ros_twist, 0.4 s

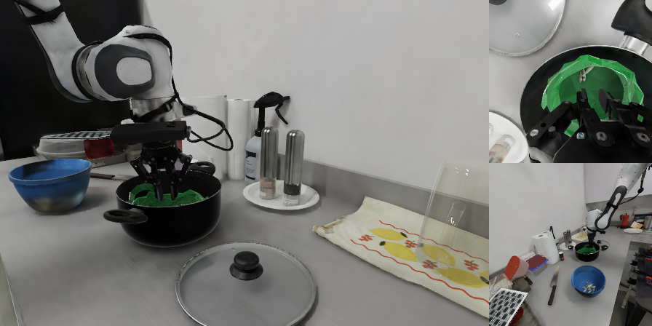R 561 -31 102, 5 -6 -100, -72 69 -8, 26. Camera 239 -596 368, 68 68 -29, 71 -70 2

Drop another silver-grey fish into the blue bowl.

twist: {linear: {x: 0.001, y: 0.000, z: 0.000}, angular: {x: 0.01, y: 0.00, z: 0.00}}
gripper: {position: 0.025}
